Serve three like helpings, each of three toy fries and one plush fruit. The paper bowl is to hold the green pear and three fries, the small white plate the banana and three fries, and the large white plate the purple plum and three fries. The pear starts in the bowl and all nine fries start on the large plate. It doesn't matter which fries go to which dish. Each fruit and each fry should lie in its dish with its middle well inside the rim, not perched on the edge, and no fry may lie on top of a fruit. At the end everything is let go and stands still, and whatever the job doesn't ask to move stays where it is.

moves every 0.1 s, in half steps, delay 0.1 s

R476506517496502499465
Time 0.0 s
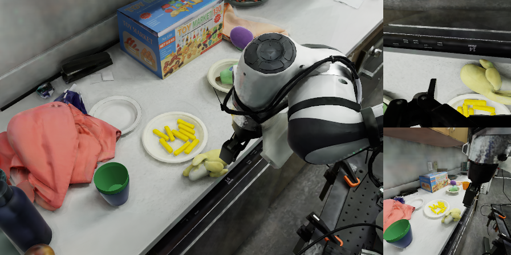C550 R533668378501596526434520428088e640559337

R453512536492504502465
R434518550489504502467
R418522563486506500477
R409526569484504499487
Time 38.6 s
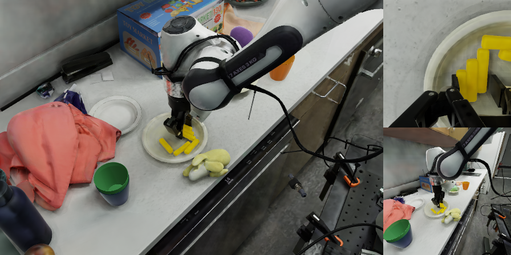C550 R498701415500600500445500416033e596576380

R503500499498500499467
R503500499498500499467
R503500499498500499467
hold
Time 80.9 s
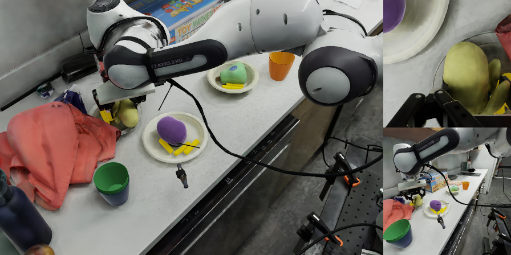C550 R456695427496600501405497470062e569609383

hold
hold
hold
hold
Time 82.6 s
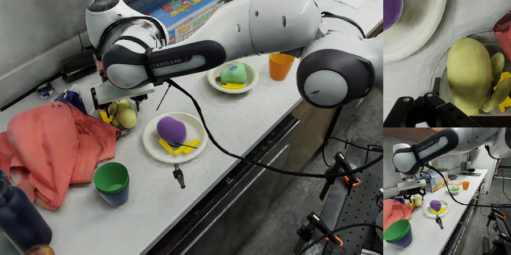C550 R455695427496600501405497470079e569611383

hold
R504498501
R504496501
R504494501
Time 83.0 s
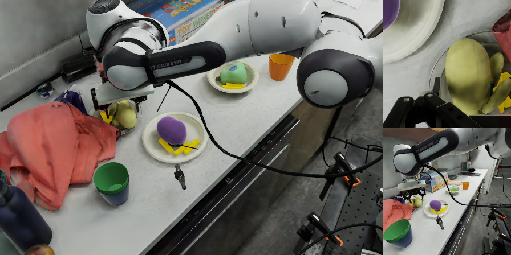C550 R455695427496600501405496470079e569610383

R504494501
R504496501
hold
hold
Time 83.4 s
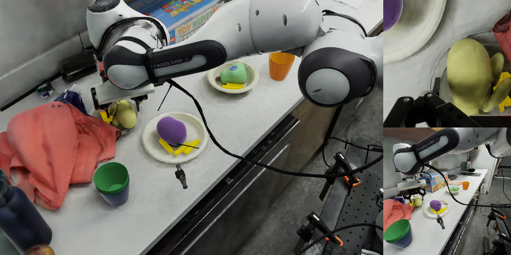C550 R455694427496600501405497470079e569609383

hold
hold
hold
hold
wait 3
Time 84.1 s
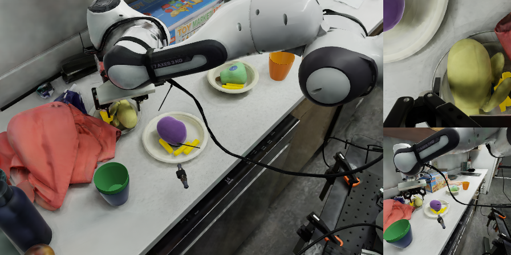C550 R455694427496600502405497470079e570609383

hold
R499452497
R501404498
R513376492
R525366481
R525406478
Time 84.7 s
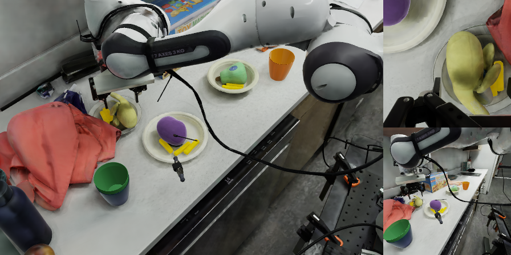C550 R455684428495600503405496470079e571605382

R522450479495498497500
R517490482493498495500
R513510485493500495500
R511512488493500495500
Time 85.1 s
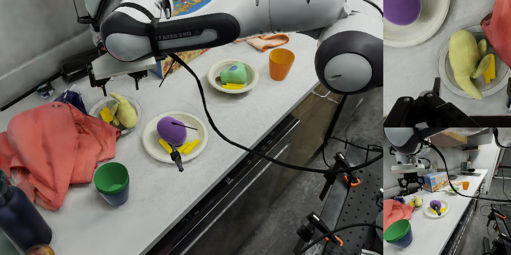C550 R457674427495600504405496469079e573600381

R508506488493500495500
R504500491494500498500
R498498492
R496496495
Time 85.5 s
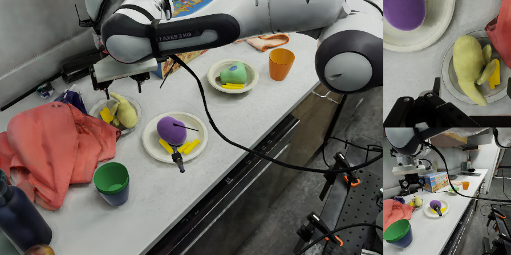C550 R459675426496600502405497469079e574600381

R497498498
R497498501
R497498501
R496498502
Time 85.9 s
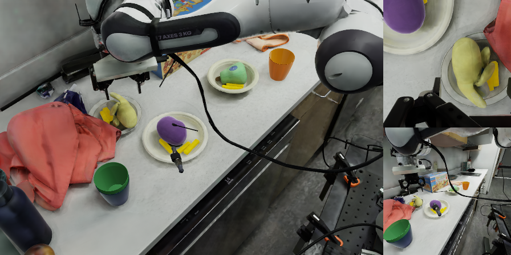C550 R459675425496600501405497470079e574600381

hold
hold
hold
R497504501
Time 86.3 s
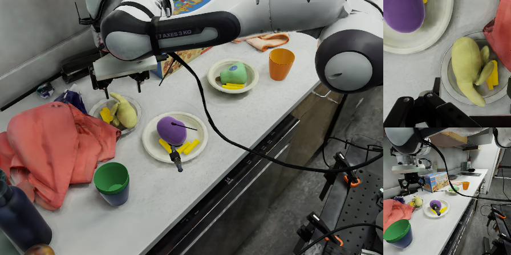C550 R458674425496600501405497470079e574600381

R497504501
R497504501
hold
hold
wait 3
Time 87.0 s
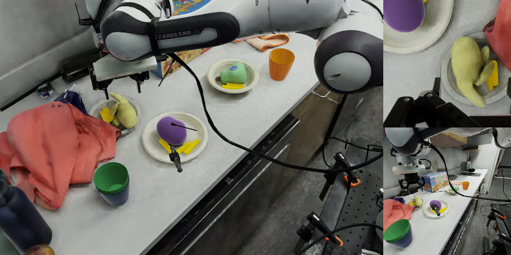C550 R458675425496600501405497469079e573600382

hold
hold
hold
hold
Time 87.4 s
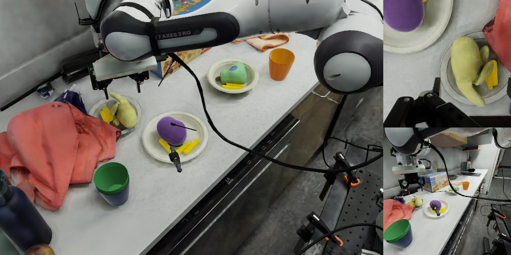C550 R458675425496600501405496469079e573600382

done
